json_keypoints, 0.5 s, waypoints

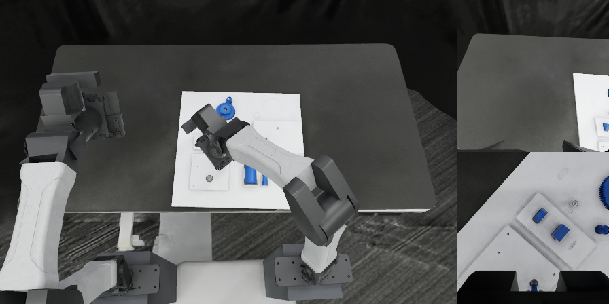R 294 -25 46, 27 20 -94, 61 -80 1, 10. L 339 249 225, 74 0 -67, 1 -100 1, 74. Camera -39 -22 909, 39 -2 -92, -5 -100 1
{"right": {"points": [260.9, -48.2, 159.4, 284.7, -12.9, 46.2, 302.5, -36.4, 46.5]}, "left": {"points": [250.5, 248.9, 305.4, 339.8, 202.2, 225.2, 338.9, 295.7, 224.4]}}

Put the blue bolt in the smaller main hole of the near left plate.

{"right": {"points": [266.0, -46.9, 160.8, 293.9, -14.6, 48.2, 305.9, -30.6, 48.3]}, "left": {"points": [250.6, 248.9, 305.5, 339.8, 202.3, 225.2, 338.9, 295.8, 224.3]}}
